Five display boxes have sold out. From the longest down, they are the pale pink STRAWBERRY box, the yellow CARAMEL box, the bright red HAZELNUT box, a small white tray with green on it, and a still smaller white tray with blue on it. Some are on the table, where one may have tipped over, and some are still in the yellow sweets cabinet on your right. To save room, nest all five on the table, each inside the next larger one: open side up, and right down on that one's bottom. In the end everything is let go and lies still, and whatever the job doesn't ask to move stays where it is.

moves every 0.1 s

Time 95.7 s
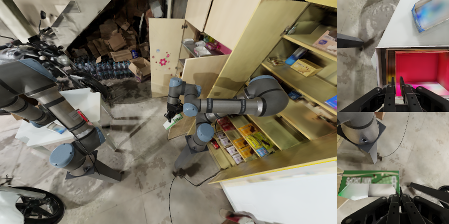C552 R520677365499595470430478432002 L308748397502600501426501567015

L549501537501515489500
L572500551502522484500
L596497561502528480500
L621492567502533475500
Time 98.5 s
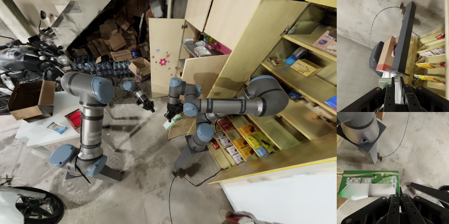C552 R521677365499595470430478432002 L487703405566544439556524579015

L589456442492511488500
L583458441492510489500
L579460441492509490500
L569464446493508492500
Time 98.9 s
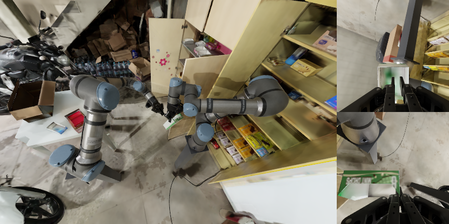C552 R521677365499595470430478432002 L511691389564532430567523571015

L552473457495506494500
L534482472496504496500
L520490483498502498500
L510495492
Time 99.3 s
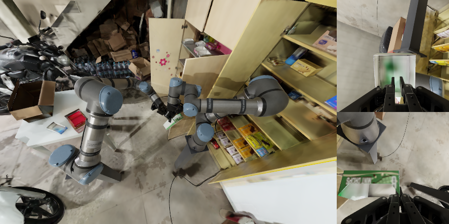C552 R521677365499595470430478432002 L521686381562527426570523568015

L505498496
L502500498
hold
hold
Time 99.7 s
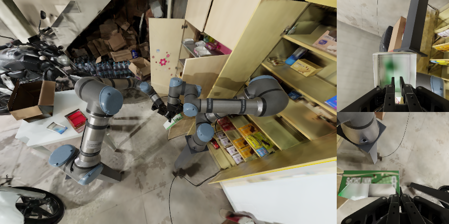C552 R521677365499595470430478432002 L522685380562527426570523567015

hold
hold
L502500497500500500538
L504500493500500500538
L505499491501500500538
